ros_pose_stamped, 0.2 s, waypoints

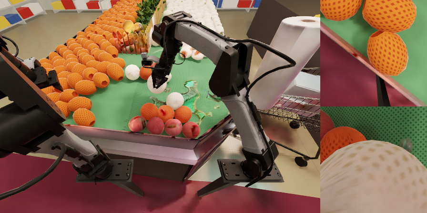R 334 68 123, -18 38 -91, 95 -17 -26, 81. L 211 470 193, 25 14 -96, 50 -87 1, 94. Camera -121 36 511, 63 4 -78, 1 -100 -4
right_pose: {position: {x: 0.3344, y: 0.0680, z: 0.1233}, orientation: {x: -0.762, y: -0.610, z: -0.051, w: 0.208}}
right_gripper: {position: 0.0806}
left_pose: {position: {x: 0.2108, y: 0.4705, z: 0.1929}, orientation: {x: -0.956, y: -0.255, z: -0.141, w: 0.034}}
left_gripper: {position: 0.0940}

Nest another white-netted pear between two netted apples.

right_pose: {position: {x: 0.3325, y: 0.0652, z: 0.0997}, orientation: {x: -0.763, y: -0.611, z: -0.047, w: 0.206}}
right_gripper: {position: 0.0756}
